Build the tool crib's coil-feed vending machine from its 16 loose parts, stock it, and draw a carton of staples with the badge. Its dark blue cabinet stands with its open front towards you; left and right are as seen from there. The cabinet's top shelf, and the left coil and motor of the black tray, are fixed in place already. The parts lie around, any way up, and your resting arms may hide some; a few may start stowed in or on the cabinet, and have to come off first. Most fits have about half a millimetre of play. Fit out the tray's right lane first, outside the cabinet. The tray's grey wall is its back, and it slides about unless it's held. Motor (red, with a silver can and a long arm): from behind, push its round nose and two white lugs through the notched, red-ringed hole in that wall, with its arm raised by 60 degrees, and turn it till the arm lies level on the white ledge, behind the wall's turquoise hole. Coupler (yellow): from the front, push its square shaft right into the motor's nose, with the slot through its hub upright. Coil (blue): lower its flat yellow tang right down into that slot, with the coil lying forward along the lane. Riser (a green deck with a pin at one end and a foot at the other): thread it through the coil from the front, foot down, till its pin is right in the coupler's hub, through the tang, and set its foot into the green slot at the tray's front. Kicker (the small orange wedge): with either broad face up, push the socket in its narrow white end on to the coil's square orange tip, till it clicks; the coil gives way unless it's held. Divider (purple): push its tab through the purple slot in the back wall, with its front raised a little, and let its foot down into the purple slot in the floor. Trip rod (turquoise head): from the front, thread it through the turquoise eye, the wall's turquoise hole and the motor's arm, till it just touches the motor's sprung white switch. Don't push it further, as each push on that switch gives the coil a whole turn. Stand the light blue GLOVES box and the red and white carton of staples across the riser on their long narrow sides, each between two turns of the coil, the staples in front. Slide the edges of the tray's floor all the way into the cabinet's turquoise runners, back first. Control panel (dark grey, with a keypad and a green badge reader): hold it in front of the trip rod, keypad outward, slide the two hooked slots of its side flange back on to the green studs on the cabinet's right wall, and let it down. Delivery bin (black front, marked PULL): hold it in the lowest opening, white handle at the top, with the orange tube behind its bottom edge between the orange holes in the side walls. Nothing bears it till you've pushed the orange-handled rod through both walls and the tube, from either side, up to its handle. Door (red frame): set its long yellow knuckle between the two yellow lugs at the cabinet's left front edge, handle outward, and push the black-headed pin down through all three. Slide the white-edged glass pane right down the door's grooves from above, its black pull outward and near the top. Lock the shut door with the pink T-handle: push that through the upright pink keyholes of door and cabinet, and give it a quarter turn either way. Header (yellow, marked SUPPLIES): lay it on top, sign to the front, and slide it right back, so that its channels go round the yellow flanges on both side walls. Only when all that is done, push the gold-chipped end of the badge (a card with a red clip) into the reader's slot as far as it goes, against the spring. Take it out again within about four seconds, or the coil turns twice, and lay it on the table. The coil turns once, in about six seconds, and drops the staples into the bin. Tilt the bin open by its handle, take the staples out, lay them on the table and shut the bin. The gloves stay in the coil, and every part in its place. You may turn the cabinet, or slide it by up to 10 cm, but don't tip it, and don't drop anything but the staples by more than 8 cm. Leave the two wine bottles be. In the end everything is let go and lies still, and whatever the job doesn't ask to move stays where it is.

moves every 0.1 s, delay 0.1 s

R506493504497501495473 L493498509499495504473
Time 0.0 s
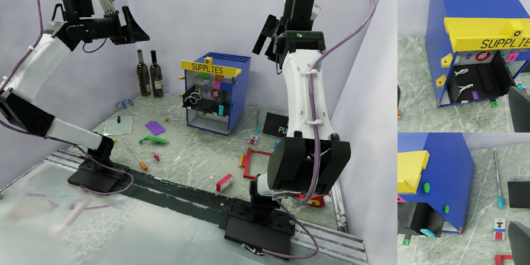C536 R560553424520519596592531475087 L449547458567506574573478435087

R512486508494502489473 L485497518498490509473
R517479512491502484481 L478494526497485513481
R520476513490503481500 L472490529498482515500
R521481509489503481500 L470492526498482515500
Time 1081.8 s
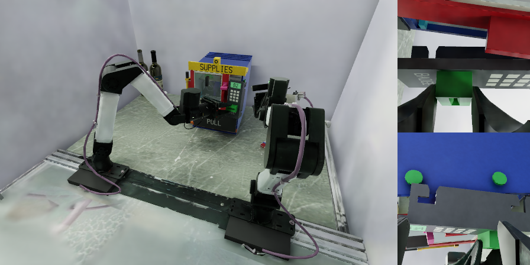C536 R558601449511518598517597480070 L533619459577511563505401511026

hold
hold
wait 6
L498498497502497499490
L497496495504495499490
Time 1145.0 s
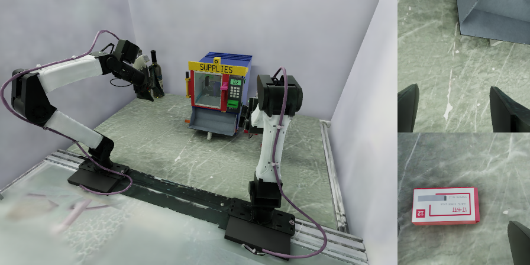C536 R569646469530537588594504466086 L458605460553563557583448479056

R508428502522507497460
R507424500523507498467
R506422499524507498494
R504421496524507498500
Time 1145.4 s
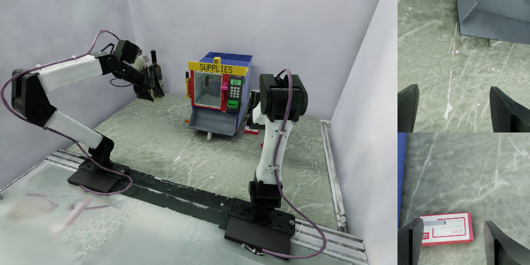C536 R571632469536525590592506462045 L458605460553563557583448479056

R503422494524507498500
R501421491525506499500
R500421489525506499500
R498420485526506500500
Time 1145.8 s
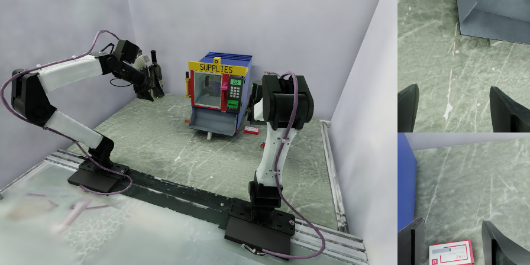C536 R572615468541510591590511458043 L458605460553563557583448479056

R496419482526506500500
R492420478527505501500
R489421476527504502500
R483427475526502503500
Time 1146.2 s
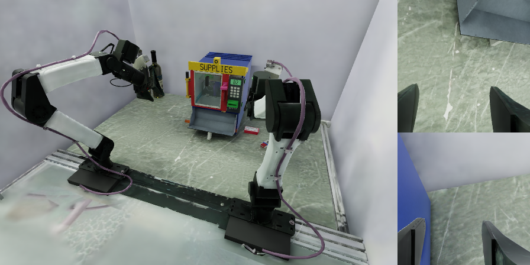C536 R571597464544494589589519458043 L458605460553563557583448479056

R478433475525500504500
R468447478521497505500
R462459482518495506500
R471471486513496505500
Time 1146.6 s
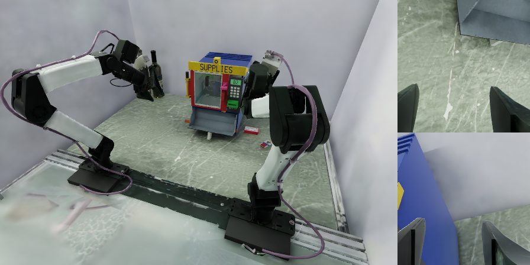C536 R563582459543479588589528463043 L458605460553563557583448479056

R471483490509496505500
R470490493507495505500
R471491493507495505500
R467496495505494505500
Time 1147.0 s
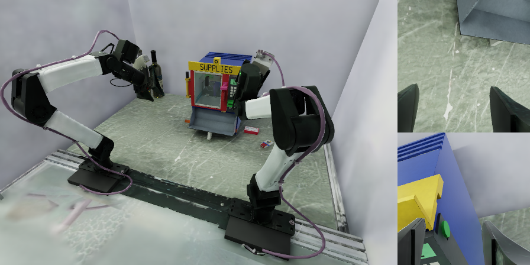C536 R552581458538478590590532470043 L458605460553563557583448479056

R467502496503495504500
R467505497502495504500
R466510497501494504500
R467512497501495504500
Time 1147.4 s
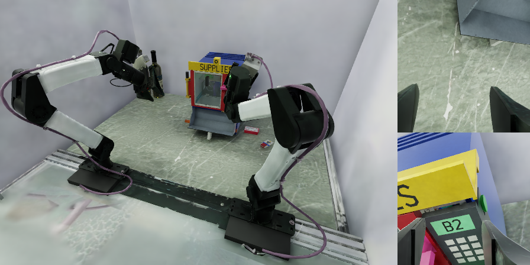C536 R541584458531480593591534476043 L458605460553563557583448479056

R465513496501495504500
R467519497499496503500
R472523498498498502500
R478523499497499502500
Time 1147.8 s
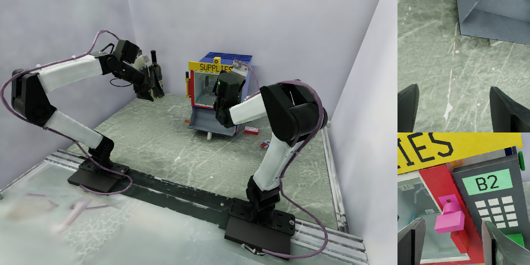C536 R529593459525486596593532481043 L458605460553563557583448479056

R479526498497500501500
R480527497497500501500
R481527497497500501500
R483529497496501500500
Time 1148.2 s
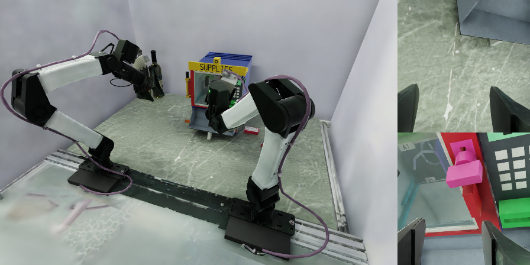C536 R522605459523494597594528480043 L458605460553563557583448479056

R484528496497501500500
R484530495496501500500
R488519495
R490519494499502500500
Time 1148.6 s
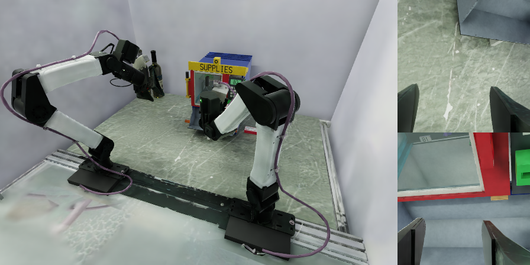C536 R516618459522503598595521478043 L458605460553563557583448479056

R490521493499502500500
R487530491497502498500
R490523492
R491522491498502499500
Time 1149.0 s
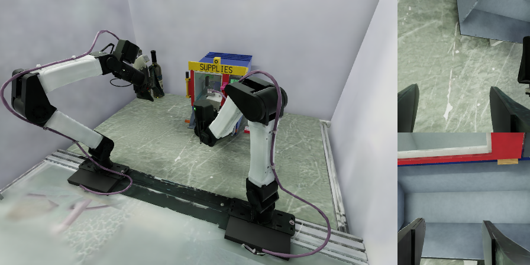C536 R513630457522509597596515477043 L458605460553563557583448479056

R492521491499502499500
R492521491499502499500
R493525489498502498500
R495522489498503498500
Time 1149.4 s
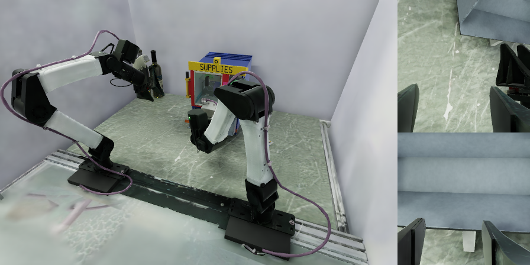C536 R510640455522515596597508477043 L458605460553563557583448479056

R497518491500503499500
R498509494501503500500
R501506496502504500500
R502502497503505501500
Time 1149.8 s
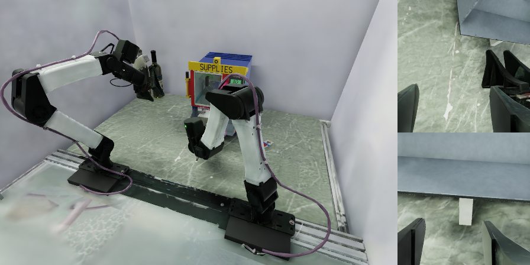C536 R509649452524519595597501476043 L458605460553563557583448479056

R502503497503505501500
R501503497503505501500
R500499498504505501500
R500497499505504502500
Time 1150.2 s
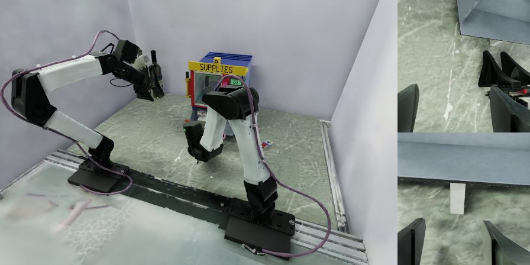C536 R511654451527521594596498473043 L458605460553563557583448479056

R499496500505504502500
R499496501505504502500
R499495501505504502500
R498491502505503503500
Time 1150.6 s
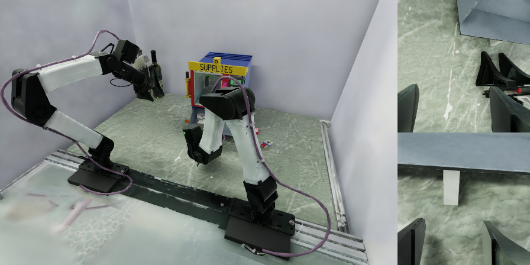C536 R512657450529521593596495471043 L458605460553563557583448479056

R496488503506503504500
R495486503506503504500
R495486503506503504500
R495486503506502504500
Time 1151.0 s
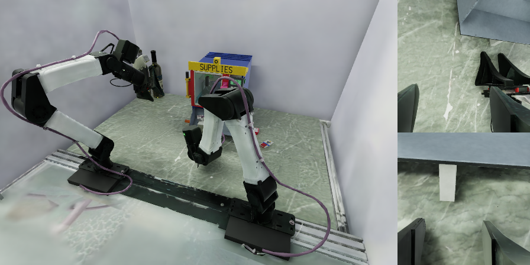C536 R512658450530521593595494470043 L458605460553563557583448479056

R495487504506502504500
R496488504505501503500
R497491503503501502500
R499495501
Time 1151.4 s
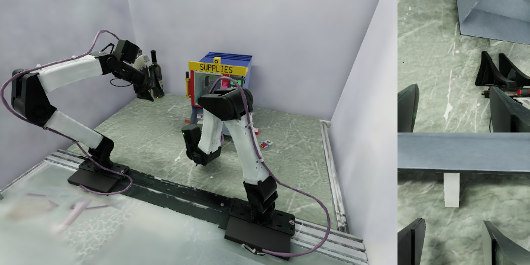C536 R511656450531518593595498469043 L458605460553563557583448479056

R499497500
R500498500
hold
hold
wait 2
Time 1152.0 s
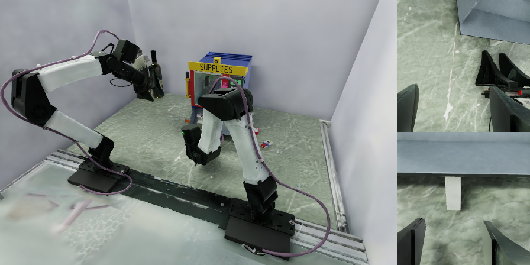C536 R511655451531517593595499468043 L458605460553563557583448479056

hold
R500502499
R500503499
R500502500
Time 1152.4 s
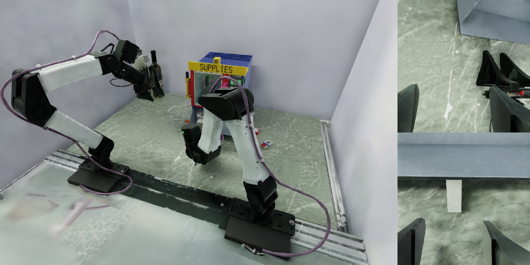C536 R511654451531517593595500468043 L458605460553563557583448479056

hold
hold
hold
hold
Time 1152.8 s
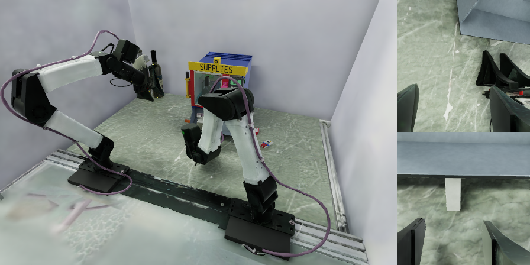C536 R511655451531518593595499468043 L458605460553563557583448479056

R502502508
R504502514500500501500
R505503518
R507505518
R508509515
R507512512
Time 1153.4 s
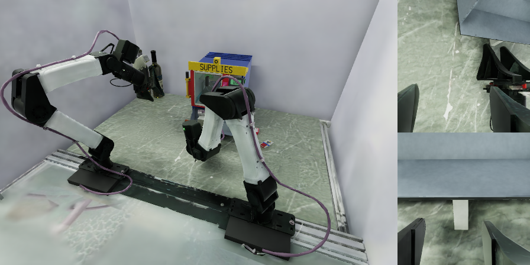C536 R511653455531517594595503468043 L458605460553563557583448479056

R507512510498500498500
R507511510
R507510511
R506509510
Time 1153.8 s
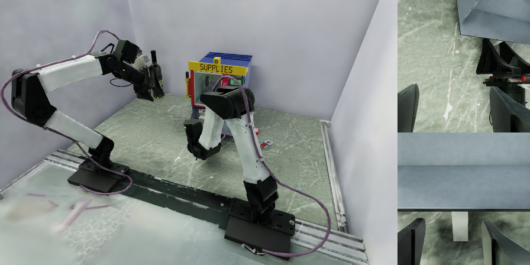C536 R512654458531518593595502468043 L458605460553563557583448479056

R506509507
R505509504
R504509503
R505508502
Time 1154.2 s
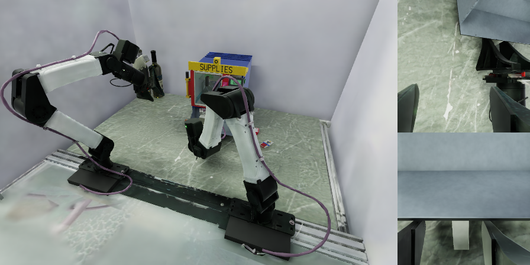C536 R512654459531518593595502468043 L458605460553563557583448479056

R505508503
R504507502
R502503502
hold
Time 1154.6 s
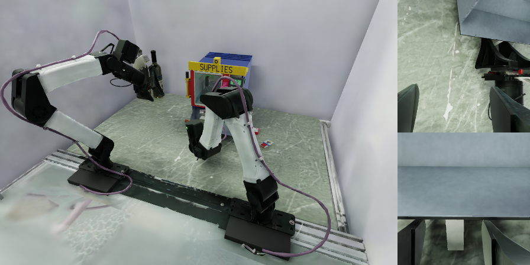C536 R513656459531519593595500468043 L458605460553563557583448479056

R499498501
hold
hold
hold
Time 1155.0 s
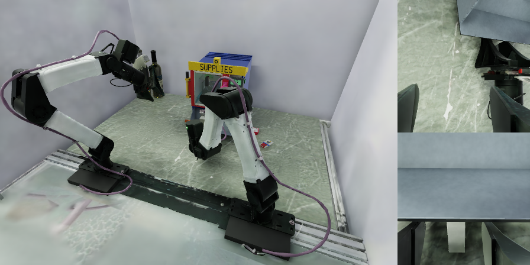C536 R513656460531518593595500468043 L458605460553563557583448479056

hold
R500500499500500500466
R500500499500500500466
R500500499500500500476
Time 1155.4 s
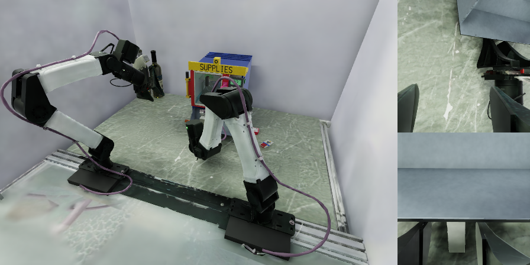C536 R513656460532518593595500468023 L458605460553563557583448479056

hold
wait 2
R499500500500499500506
hold
hold
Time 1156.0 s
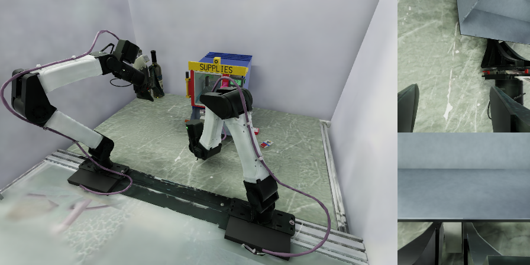C536 R514656460532518593594500467012 L458605460553563557583448479056

hold
R498492501502500502500
R498483503504500503500
R498475505505500504500
R498467507506500505500
R498459509507500505500
R499453512508500506500
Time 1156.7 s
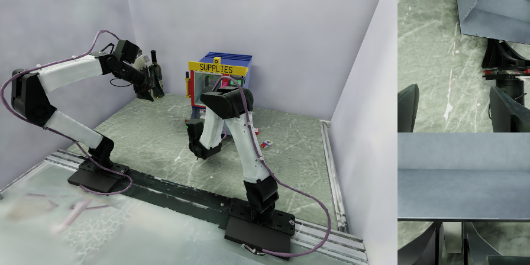C536 R514655460532518593595500468012 L458605460553563557583448479056

R500450515509501506500
R501450517508501505500
R503453520506501504500
R505455523505501503500
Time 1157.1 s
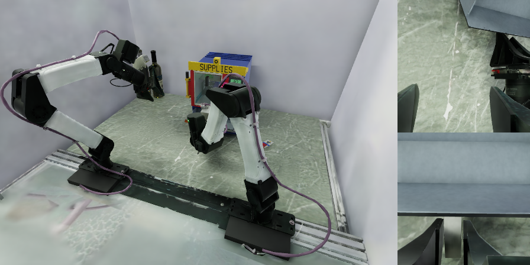C536 R514648462531517593595500468012 L458605460553563557583448479056

R507460525503501502500
R508467525501501501500
R506476518
R505482516500500501500
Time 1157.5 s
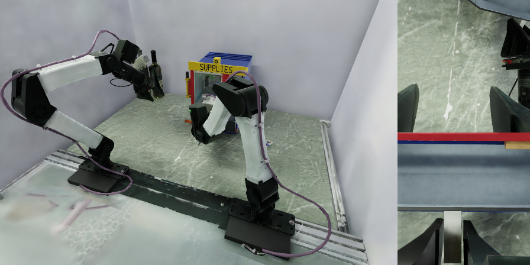C536 R516641467532517593595500468012 L458605460553563557583448479056

R505486513499500500500
R505487512
R505488512
R504489511
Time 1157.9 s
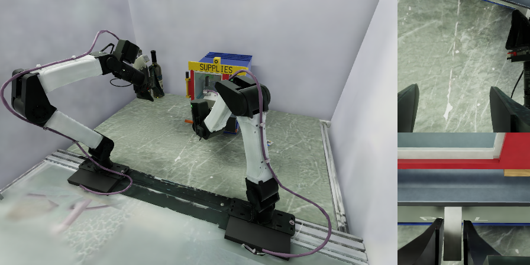C536 R517638470532517593595500468012 L458605460553563557583448479056

R504489511
R505489512
R504491509
R503492507
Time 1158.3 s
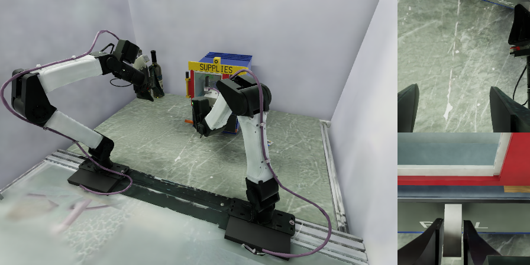C536 R518637473531518593595500468012 L458605460553563557583448479056

R502493505
R502493504
R502493504
R502493504
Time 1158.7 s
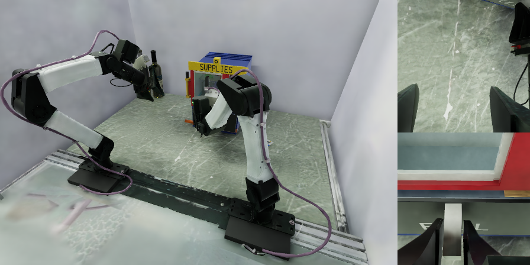C536 R518637473531518593595500468012 L458605460553563557583448479056

R502493504
R501494502
R501494502
R501495500
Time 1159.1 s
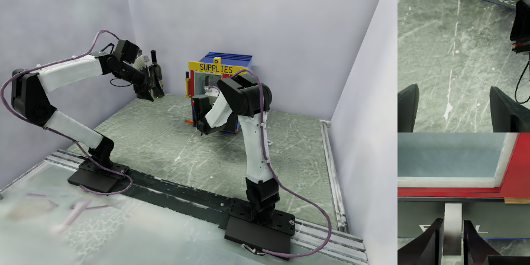C536 R518637474532518593595499468012 L458605460553563557583448479056

R500495500
R501495500
R500496500
R500496500
R500496500
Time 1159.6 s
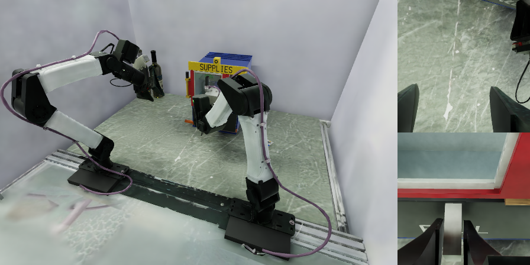C536 R519637474531519593595499468012 L458605460553563557583448479056

R500496500
R500496500
R500496500
R500496500
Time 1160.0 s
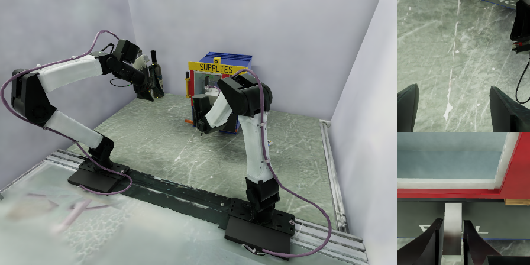C536 R519637474531519593595499468012 L458605460553563557583448479056

R500497500
R500497500
R500497500
R500497500
R500497500
R500497500
R500498500501500500516
R500499500500500500516
R500501500500500500513
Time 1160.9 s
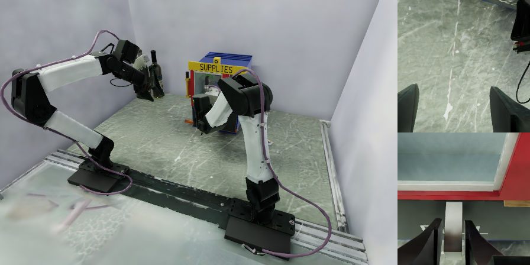C536 R518635474531517593595501468020 L458605460553563557583448479056

R501510498497500498500
R501518498495500497500
R502520497494500497500
R502520497493500497500
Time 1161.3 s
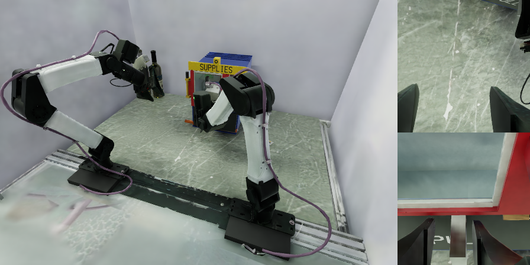C536 R518631475531514594595504468027 L458605460553563557583448479056

R502520497493500497500
R501520497494500497500
R501518498495500497500
R501515498496500498500
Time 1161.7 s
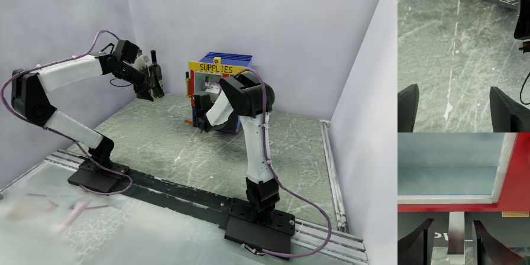C536 R518632475531516594595502468027 L458605460553563557583448479056

R501511498497500498500
R501505499
hold
hold
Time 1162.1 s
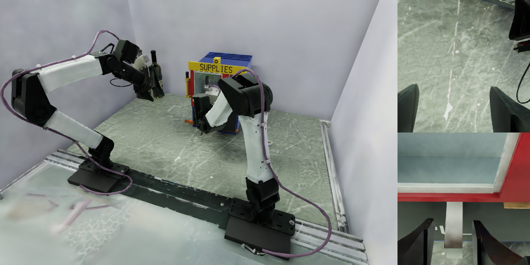C536 R518636474531518593595500468027 L458605460553563557583448479056

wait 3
R496498489
R492496478
R491493469500499499500
R488484464502498498500
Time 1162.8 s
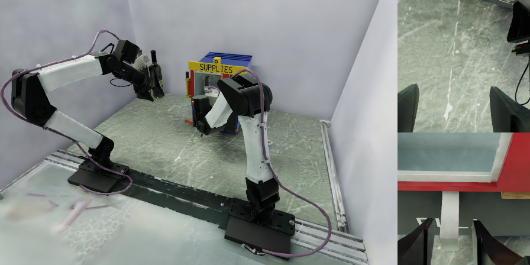C536 R518638472532520593595497468027 L458605460553563557583448479056

R490471466505493493500
R495465469507490488500
R497465471508487483500
R495463473509485481500
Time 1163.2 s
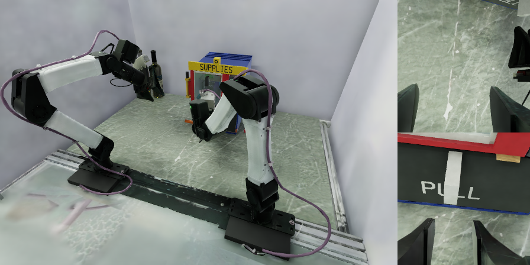C536 R516635461527517595596488475027 L458605460553563557583448479056

R491460474509482481500
R489459474509481480500
R489458474510480480500
R488461474509480480500
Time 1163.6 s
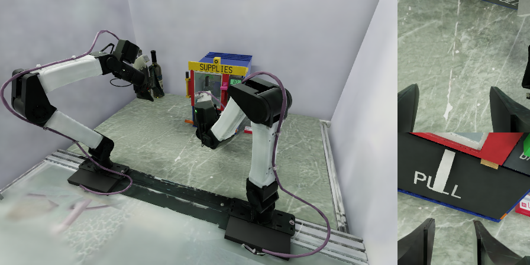C536 R516627453516509598594470487027 L458605460553563557583448479056

R487464473508479479500
R487465473508479479500
R487467472508479478500
R487470471507479477500
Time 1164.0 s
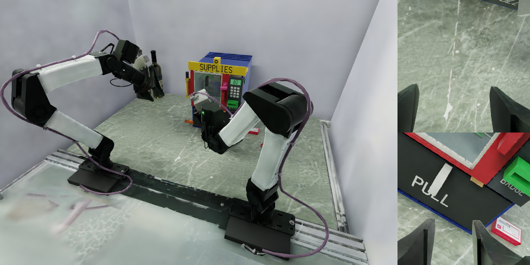C536 R515618445501501600588452500027 L458605460553563557583448479056

R487475470506479476500
R487478470504478475500
R487482469503478474500
R486486469502478473500
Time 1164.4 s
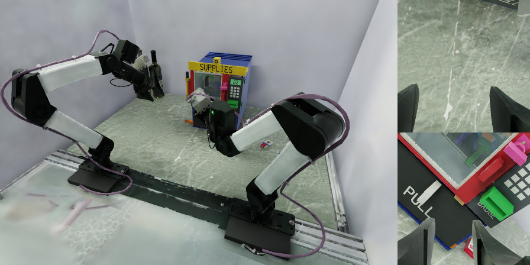C536 R514607437484494599576436508027 L458605460553563557583448479056

R486497477500483479500
R487509486498488484500
R489517494496492489500
R491516496496494493500
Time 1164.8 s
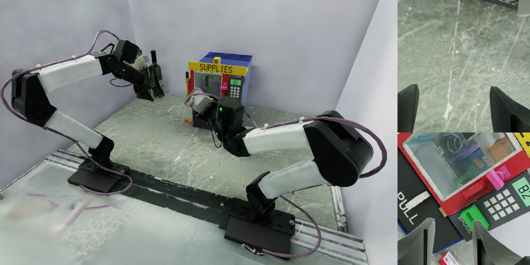C536 R513601431472493596563424513027 L458605460553563557583448479056

R492512496497495496500
R493507495499495499500
R494504496499496500500
R496501497
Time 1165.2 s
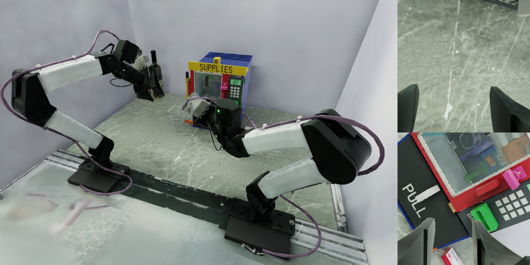C536 R511606430468499595558421518027 L458605460553563557583448479056

R498497498
R500496499
R500497500
hold
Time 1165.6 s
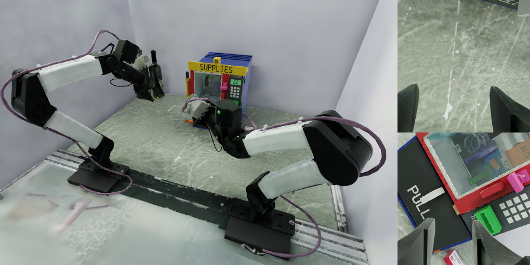C536 R511606430466499594558421520027 L458605460553563557583448479056

hold
hold
hold
hold
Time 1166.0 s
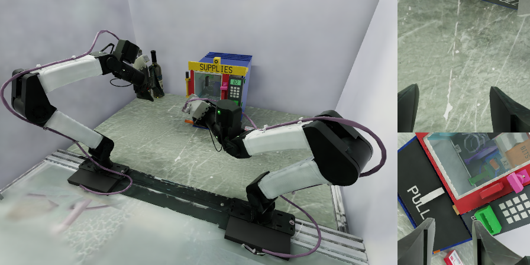C536 R511606430466499594558421520027 L458605460553563557583448479056

hold
hold
hold
hold
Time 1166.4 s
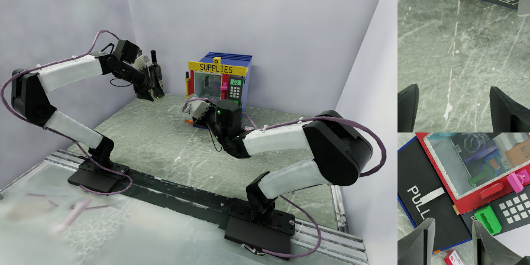C536 R511606430466499594558421520027 L458605460553563557583448479056

hold
hold
hold
hold
